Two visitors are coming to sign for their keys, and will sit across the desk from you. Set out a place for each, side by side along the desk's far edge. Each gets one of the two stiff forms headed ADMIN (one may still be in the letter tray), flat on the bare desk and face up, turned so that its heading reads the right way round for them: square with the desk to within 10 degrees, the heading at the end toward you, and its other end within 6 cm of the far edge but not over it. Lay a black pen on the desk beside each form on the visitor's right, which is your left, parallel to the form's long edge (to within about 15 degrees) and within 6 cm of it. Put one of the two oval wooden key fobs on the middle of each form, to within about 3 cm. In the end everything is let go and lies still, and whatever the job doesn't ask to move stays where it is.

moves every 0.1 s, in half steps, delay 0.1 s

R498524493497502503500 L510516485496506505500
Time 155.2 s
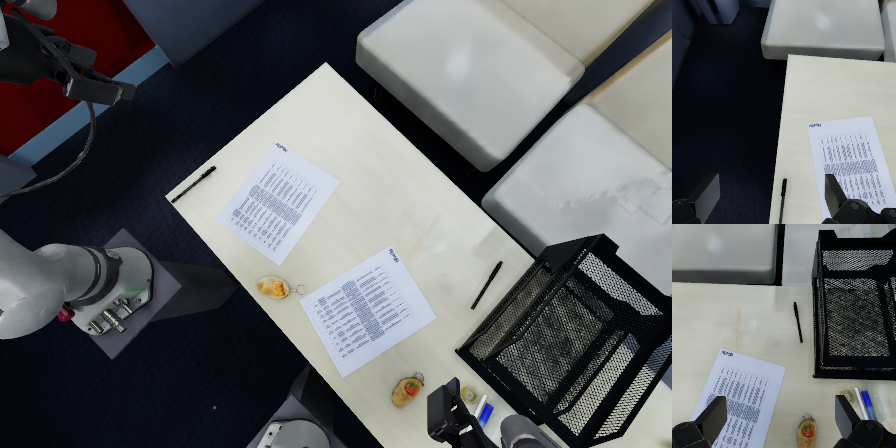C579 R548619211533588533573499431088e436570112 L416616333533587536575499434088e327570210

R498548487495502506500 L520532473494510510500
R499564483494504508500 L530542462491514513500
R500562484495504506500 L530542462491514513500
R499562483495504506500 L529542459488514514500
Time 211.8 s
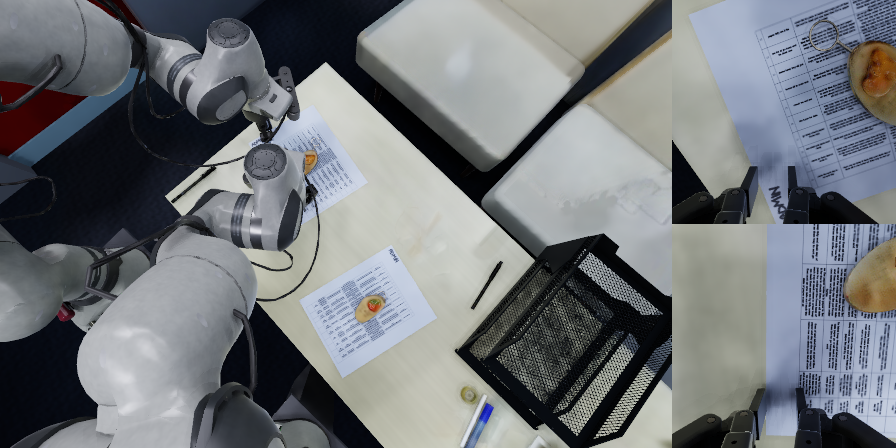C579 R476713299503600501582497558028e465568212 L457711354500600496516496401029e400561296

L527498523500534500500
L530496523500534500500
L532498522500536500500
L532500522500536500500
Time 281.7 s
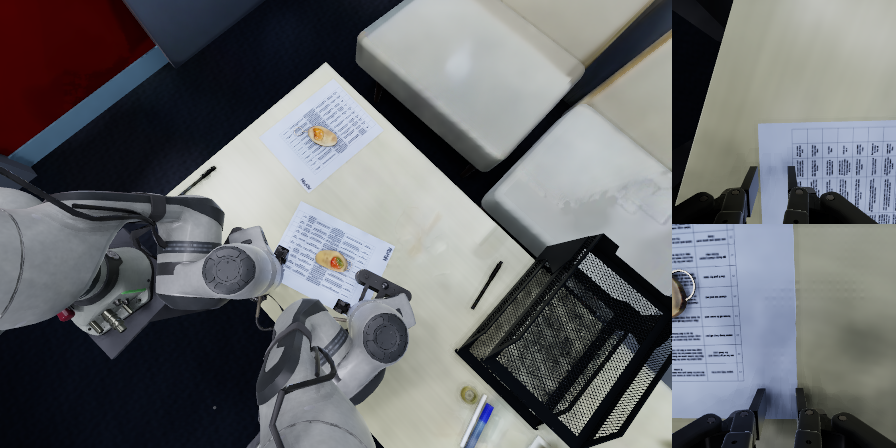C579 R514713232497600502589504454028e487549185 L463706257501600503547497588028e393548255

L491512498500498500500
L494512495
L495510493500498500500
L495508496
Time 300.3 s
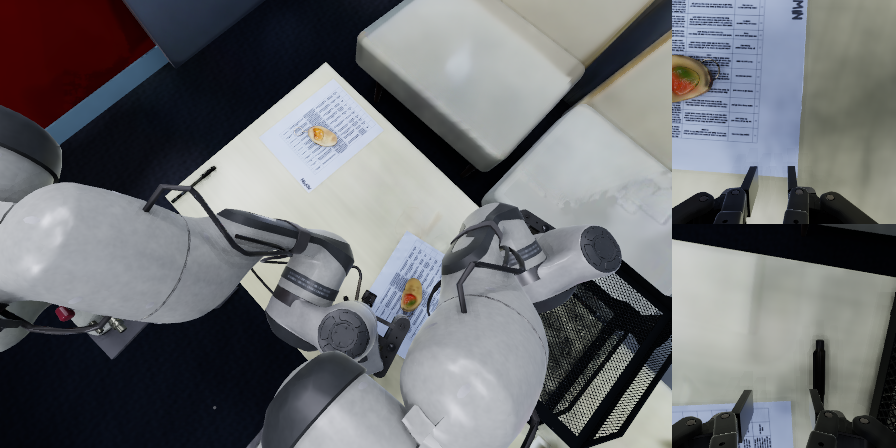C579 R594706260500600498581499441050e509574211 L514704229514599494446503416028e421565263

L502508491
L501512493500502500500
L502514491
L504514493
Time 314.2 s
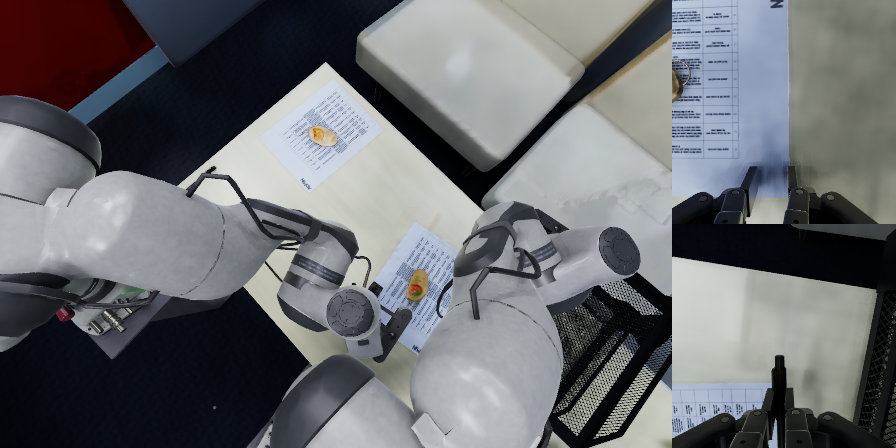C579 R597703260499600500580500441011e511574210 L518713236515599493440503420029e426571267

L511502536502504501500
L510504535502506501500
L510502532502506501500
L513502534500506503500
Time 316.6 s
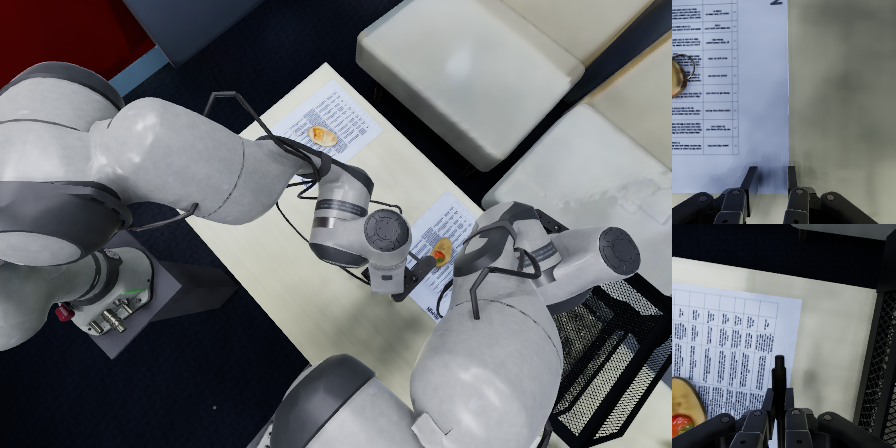C579 R597703260499600500580500441011e511574210 L532713263514599490428503431029e428579282

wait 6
L497478503
L497454503
L482444509502496501500
L464454514502492504500
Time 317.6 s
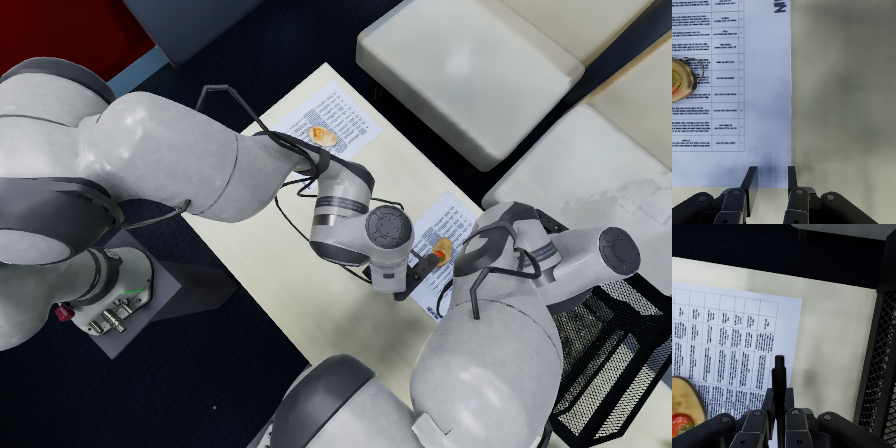C579 R597703260499600500580500441011e511574210 L532706265514599491429503430029e426576282

L448482521500484503500
L444494526499480502500
R483500514 L440498528500480503500
R464500530500504500490 L440496528500480503500
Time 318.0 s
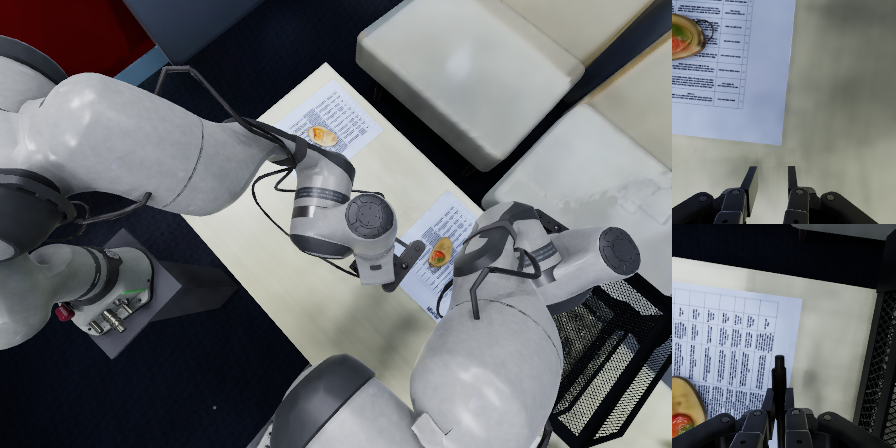C579 R597703261499600500580500440011e509574211 L520705270512599492439501421029e419569282

R447500544500506500490 L443492527502478501500
R445498543501506498490 L440494528502478501500
R452498538501506498490 L440496528500480503500
R450498537500506500490 L443496527500480503500
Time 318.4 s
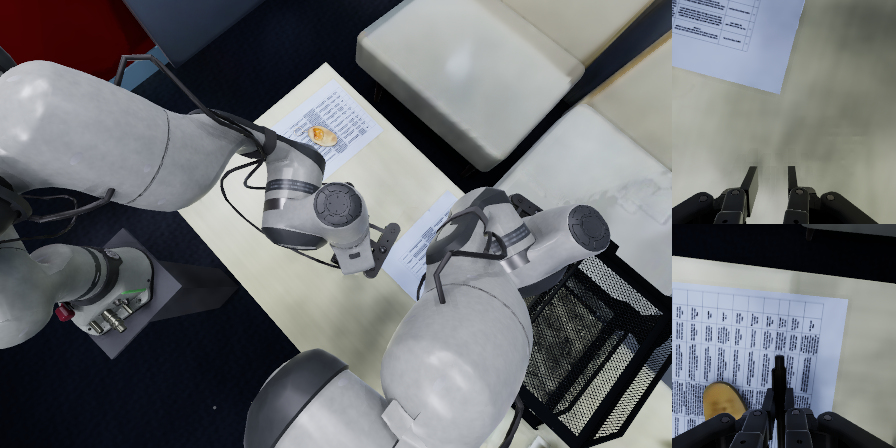C579 R586703270500600500578500437011e505573213 L508705276512599494452500412029e413563281

R449500541500506500490 L441496529500478503500
R448498540 L440494528502478501500
R449498538500506500490 L441494526502480501500
R451498540500508500490 L440496528502480501500
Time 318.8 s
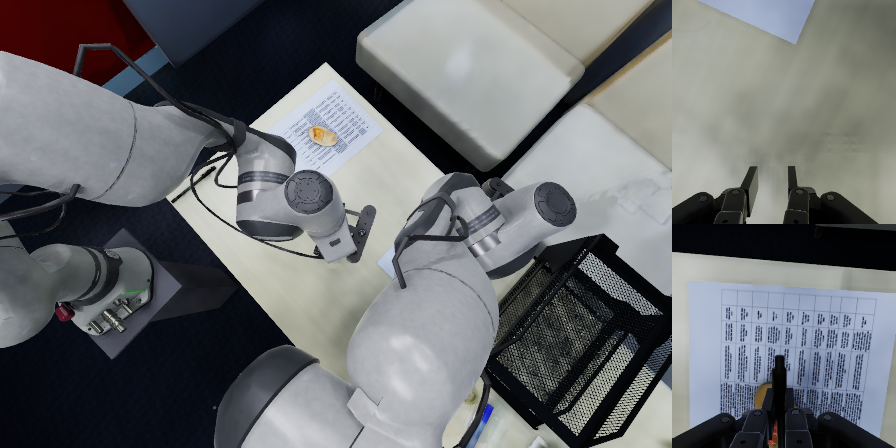C579 R575703279499600499575500434011e499573214 L496705282511599496467500406029e407558280

R449500541 L441496529499480502500
R449500541501504498490 L441496529499480502500
R451500540500506500490 L443496527500480503505
R452500541500506500490e489500504 L442496525502480501505
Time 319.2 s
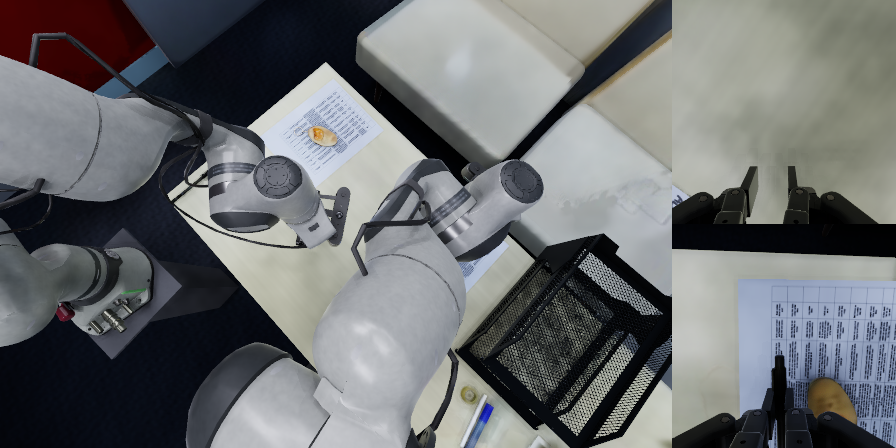C579 R564703288500600500572500431011e495573216 L484705289509599496482498402030e401555278

R452506544500506500490e492506506 L442496525502478501500
R454510542500506500490 L439496529500478503500
R463520537 L441496529500480503500
R466528534 L444494529500480503500
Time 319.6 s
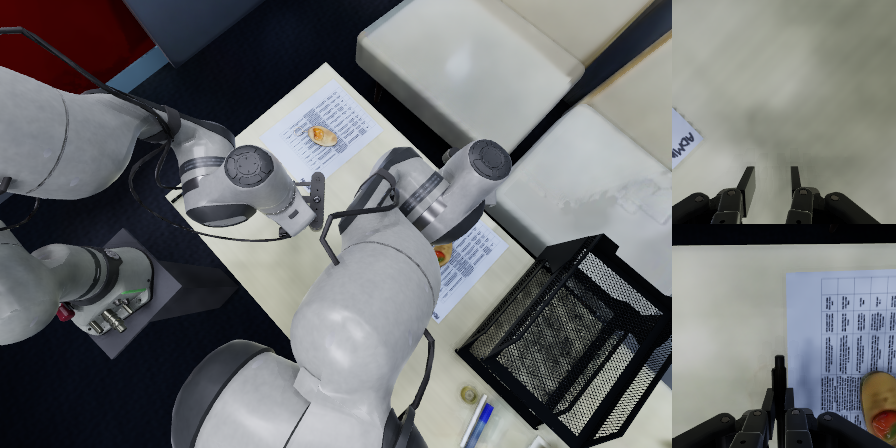C579 R554705296499600499570500428011e492575218 L472705295508600498498498400034e396551276

R484520518 L441496526500480503500
R498506506 L441496526500480503500
R503494500 L443496527502478501500
R500496500 L441496529502478501500
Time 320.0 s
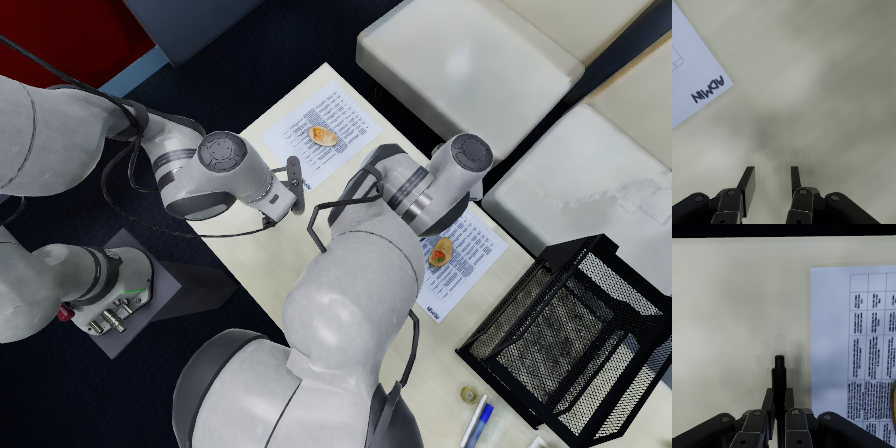C579 R552707298500600499569499428011e491577220 L459705301506600499515498401034e391549275

L441498529500480503500
L443498527500480503500
L443496527500480503500
L441496526502480501500
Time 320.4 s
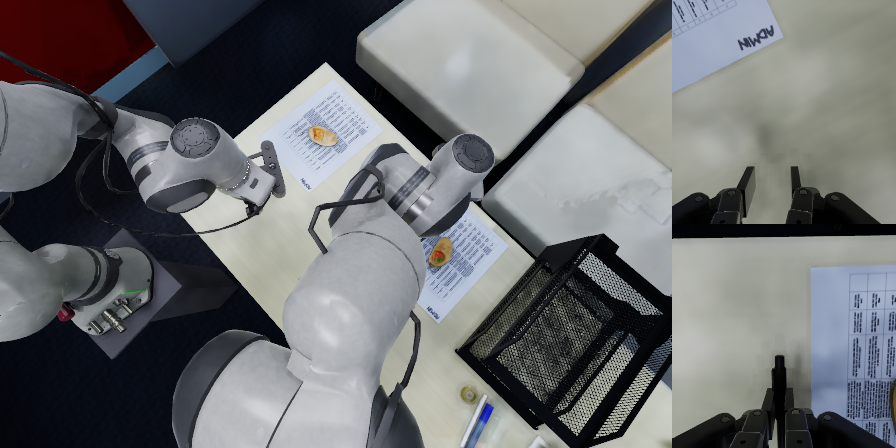C579 R552707298499600499570500428011e492577220 L449705306505600499528498404034e387548273

L441496529502480501500
L443498527500480503500
L443498527500480503505
L443496527500480503505
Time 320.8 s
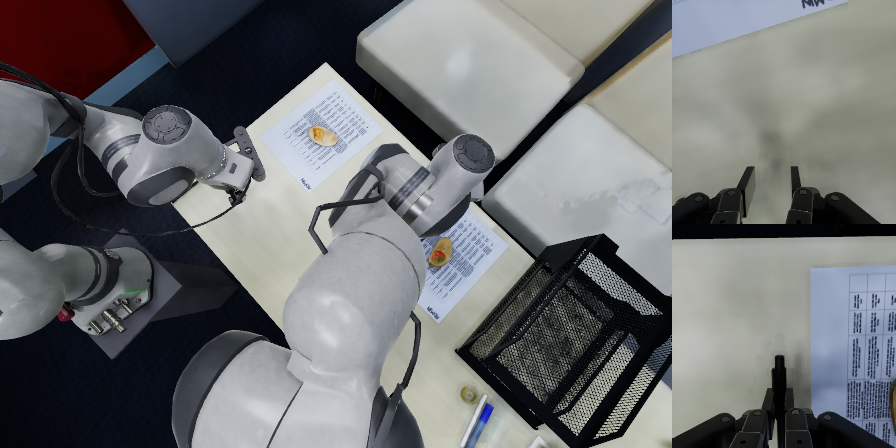C579 R552707298499600499570500428011e492577220 L435705313503600500544499410035e382546272

L443496527500478503500
L443496527500478503500
L467498514499490502500
L471496512499492502500
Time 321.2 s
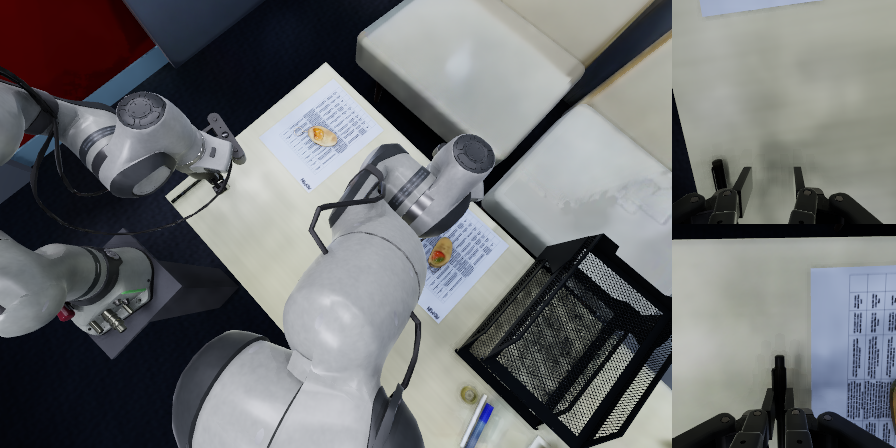C579 R552707298499600499570500428011e492577220 L424705319502600500556499417039e379546272

L471496512499488502500
L462496517500488503500
L475498511502494501500
L485498505502494501500
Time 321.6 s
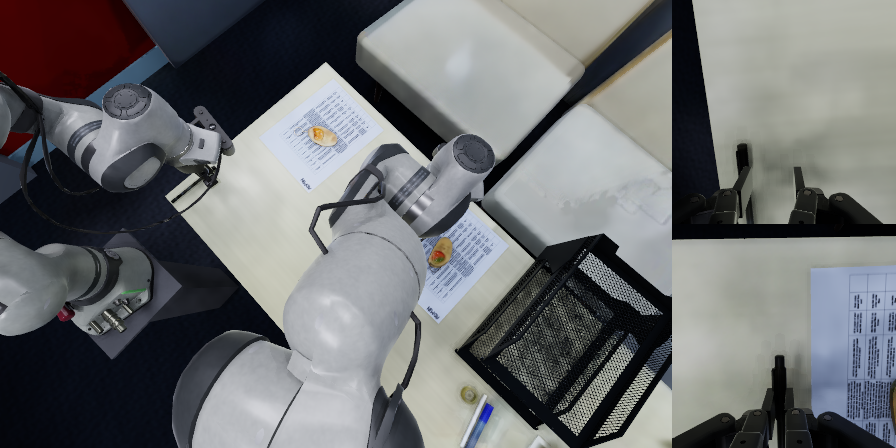C579 R552707298499600499570500428011e492577220 L418705322501600500562499422039e378545272

L485498505502492501500
L481498507499494502500
L484496507500496500500
L488496505500496500500
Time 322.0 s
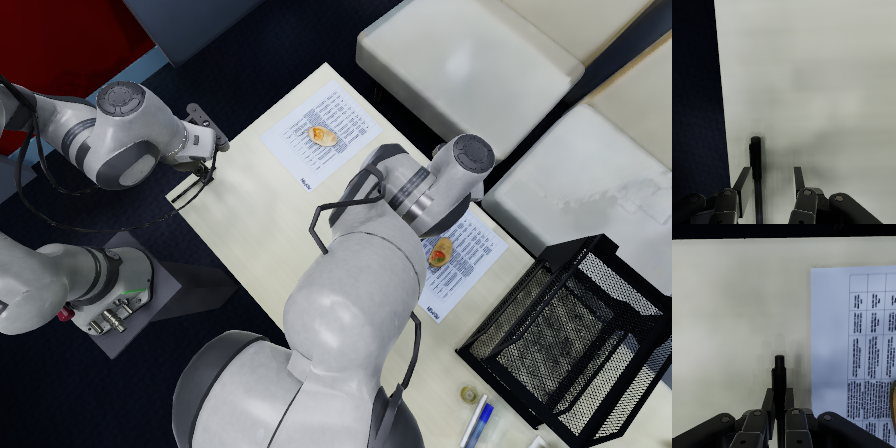C579 R552707298499600499570500428011e492577220 L416706323500600500565500424039e377545272

L488496505502496501500
L486498507500494503500
L489496504
L494496500
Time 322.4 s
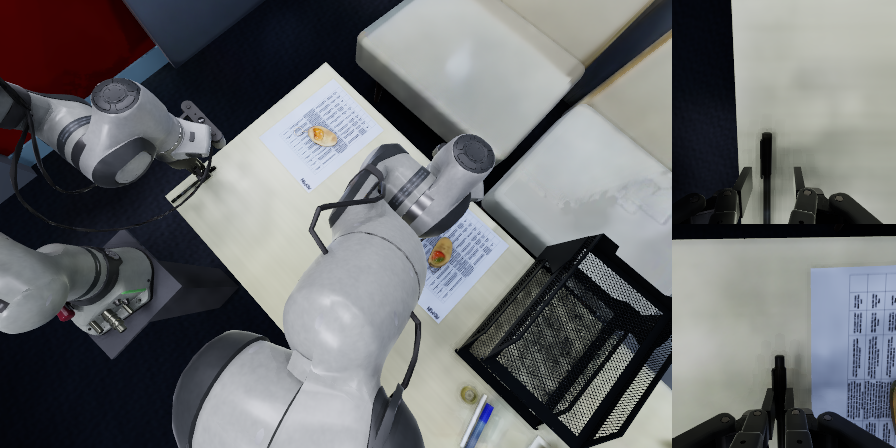C579 R552707298499600499570500428011e492577220 L413706324500600500568500427039e376545272

hold
hold
hold
hold
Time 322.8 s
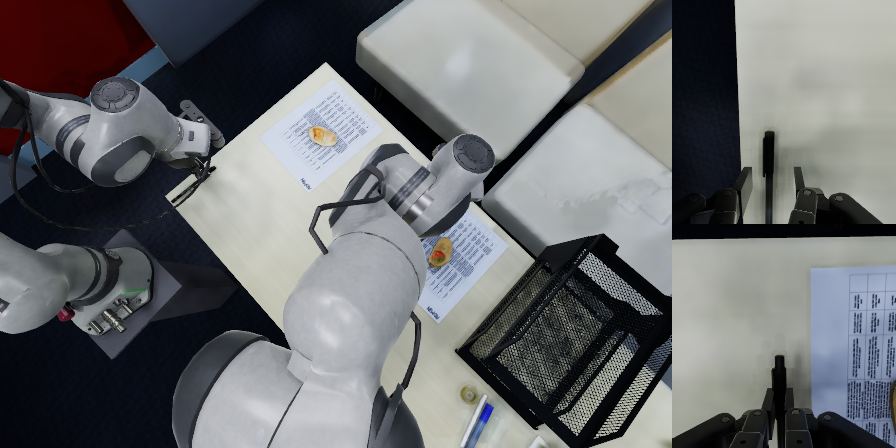C579 R552707298499600499570500428011e492577220 L413705324499600500568500427039e376545272

hold
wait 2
R500514500 L496514505500502500500
R500528500 L492528509
R502534501 L494534510
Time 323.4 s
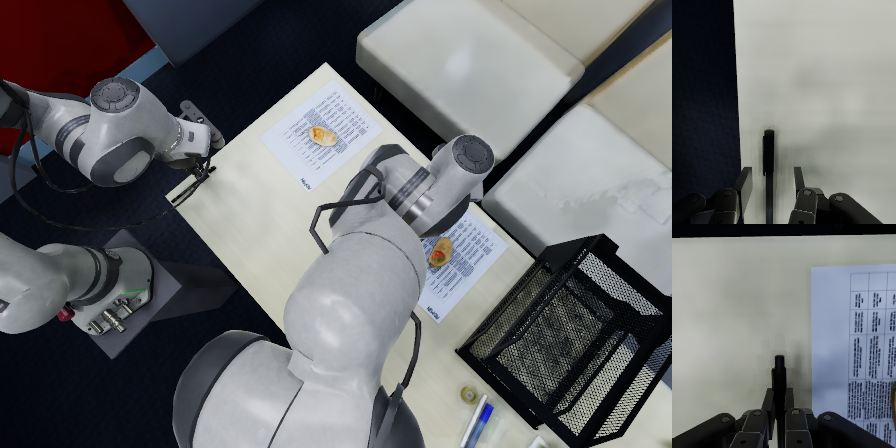C579 R552710298499600499570500428011e492578220 L412707324499600500567501426039e377546274

R502526504 L498528509
R500508506 L502520504
L500522503
R500502500500500500519 L502516501
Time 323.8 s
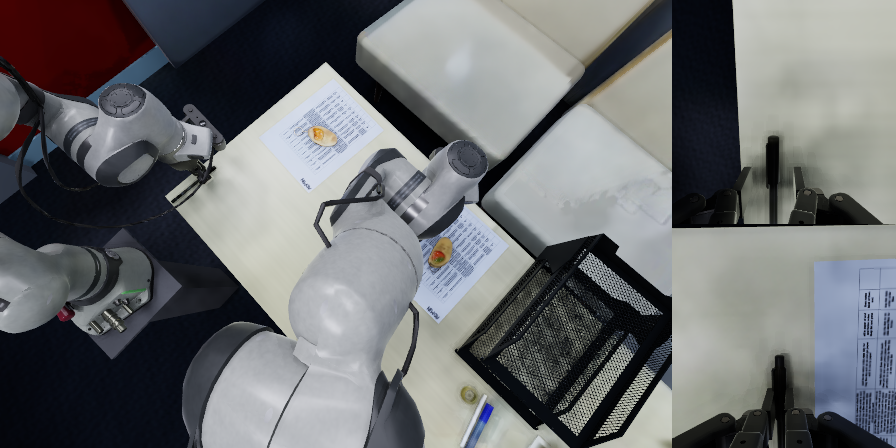C579 R552713298499600500570500428011e492580222 L411712325499600500567501426039e379548280

R500502500500500500519 L503508503
R500502500500500500518
R500500500500500500510
hold
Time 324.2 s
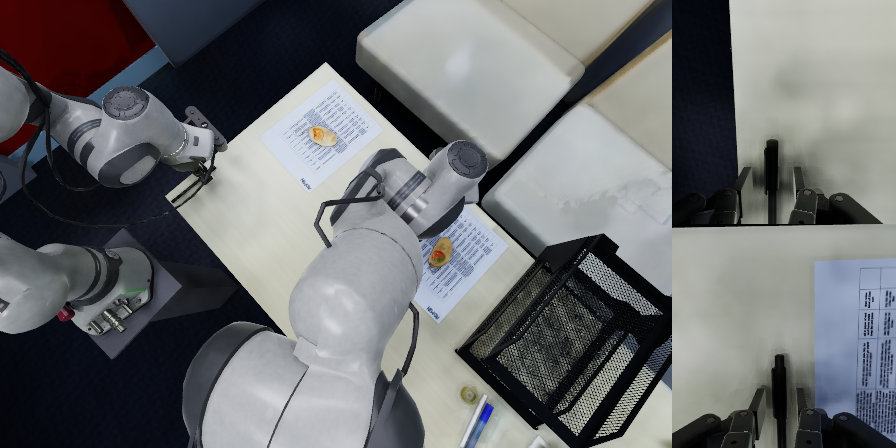C579 R552713298499600500570500428030e492580222 L412713325499600500567500426039e381549282

hold
hold
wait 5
L500500500500502500462
L500500500500502500462
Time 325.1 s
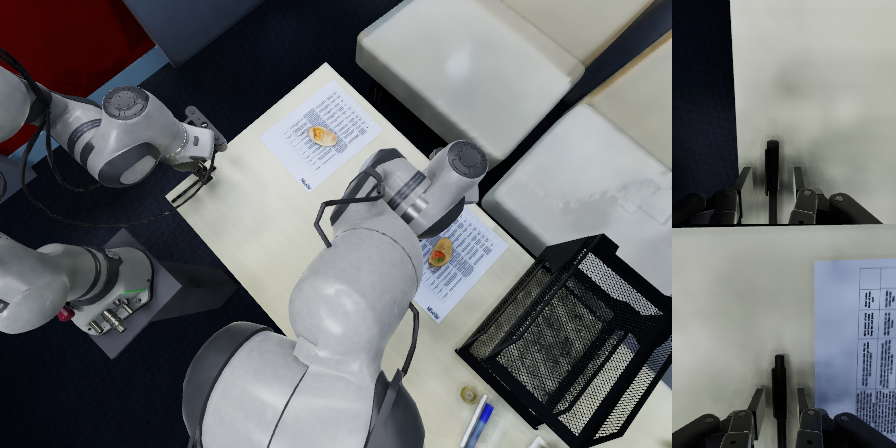C579 R552713298499600500570500428030e492580222 L412713325499600500567500426035e381549282

L500500500500500500465
L500500500500500500475
L500500500500500500485
L500500500500500500490
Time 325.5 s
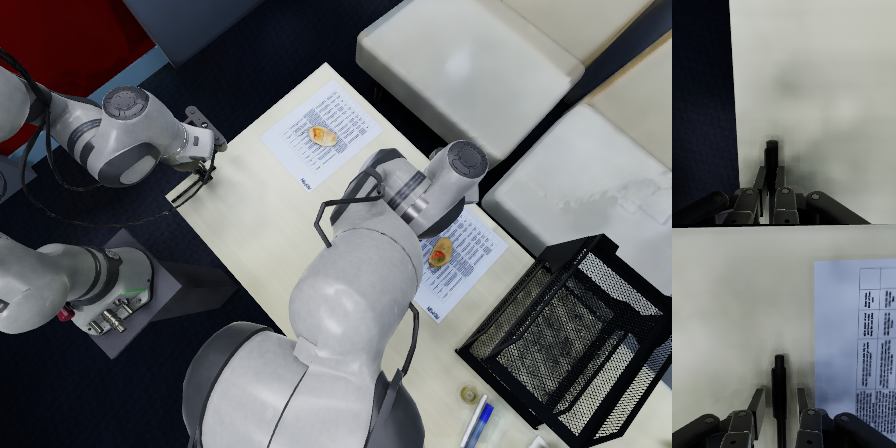C579 R552713298499600500570500428030e492579221 L412713325499600500567501426011e381549282

L500500500500500500490
L500500500500500500490
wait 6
R500476500
R500452500
R495432485 L503488503
R489434467 L506474505
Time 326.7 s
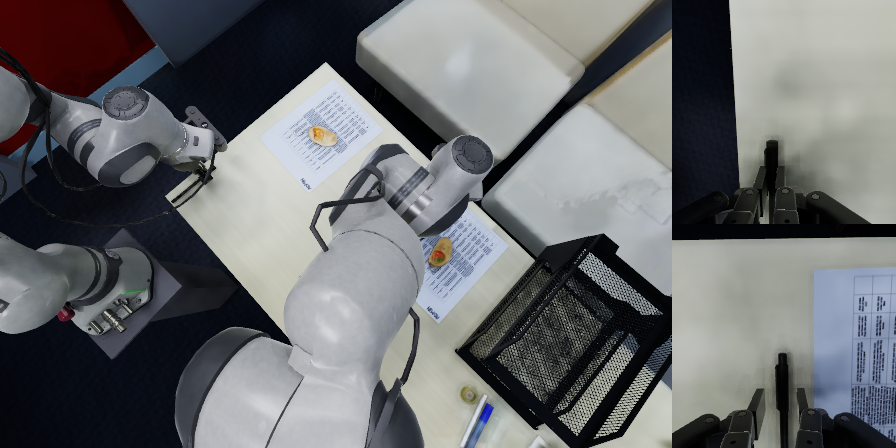C579 R552705298499600500570501428030e491576219 L412713326499600500567501426011e380548281

R490454465 L506472505
R485468459498500499508 L517472517
R483474449498500499508 L531478529
R478472437500500497510 L543474539
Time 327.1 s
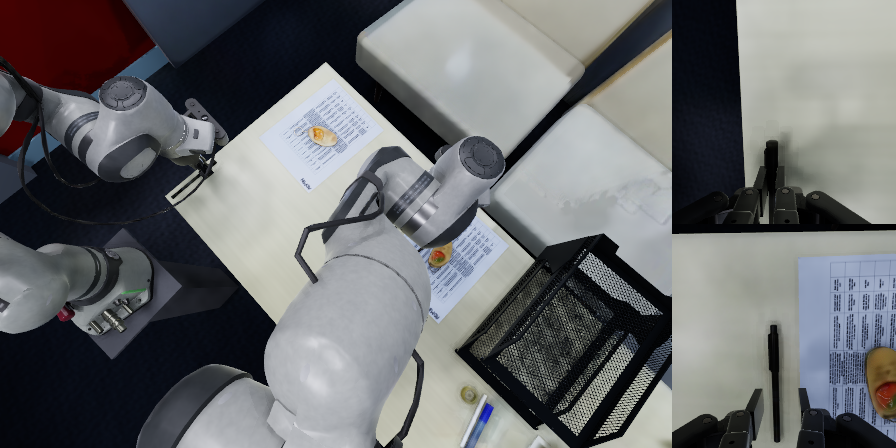C579 R549697290499600499570500428038e489566211 L416707330500600501567501426011e379547278

R479470438 L543478539
R479474438501502498509 L544486540
R481474439500502500505 L546492542
R481472439500500500509 L547496543
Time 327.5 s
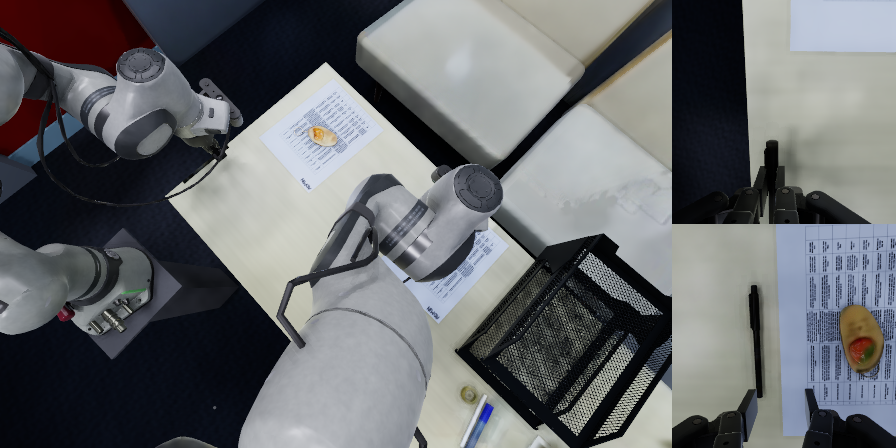C579 R545691277499600500569500428047e487557200 L425704339500600501567501426011e382548281

R480472441498500499505 L546498544
R480474441500500497507 L546500544
R478472439 L546500544
R478472439501500498508 L546500544
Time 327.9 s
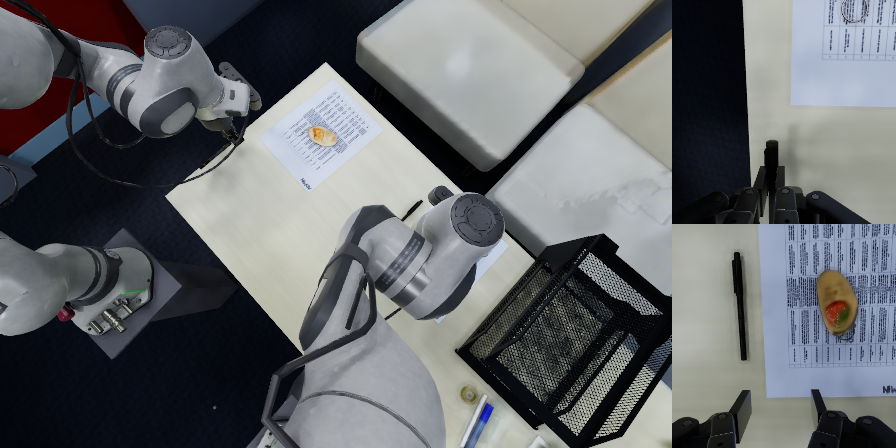C579 R540685265499600499569500428056e487550186 L436704348500600500567500426011e386552287

R481472439501500498505 L543500545
R481474442501500498508 L545500546
R478474442 L546500544
R480472441500500500508 L546500544
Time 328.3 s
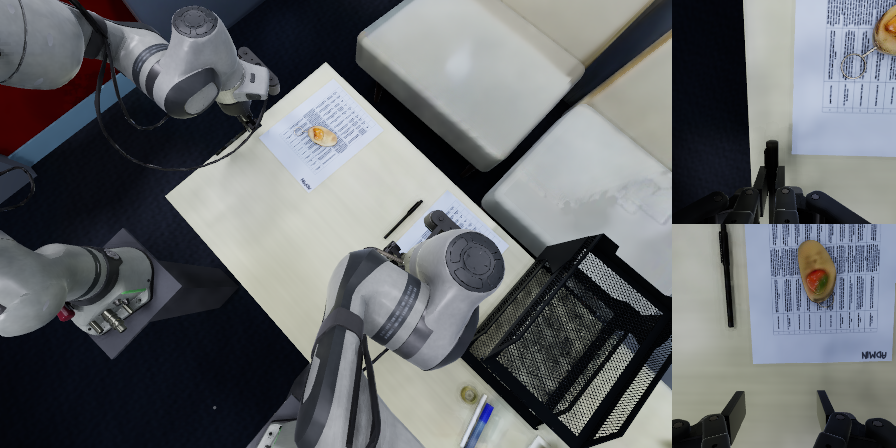C579 R536680253499600500569501428066e489546168 L446704358500600500567500426011e392556293

R479470438 L546500544
R481470439500500497508 L545500546
R480472441e490500410 L545498546
R480474441500500497508e482504414 L545500546
